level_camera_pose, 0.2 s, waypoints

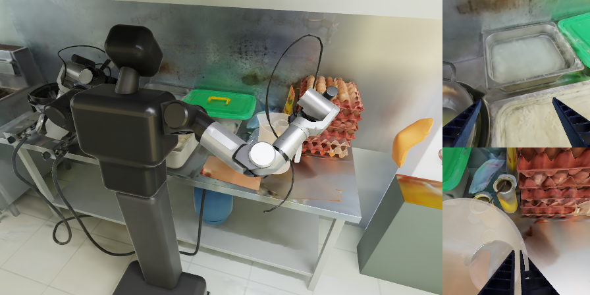R 333 628 951, 7 70 72, 98 9 -18, 9. L -524 610 1330, 40 54 74, 87 3 -49, 103. Camera 886, 0 61 79, 100 0 0
R583657488507570572598509482009 L369653582540554574587503451103

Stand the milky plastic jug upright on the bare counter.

R591657485513570571596509473000
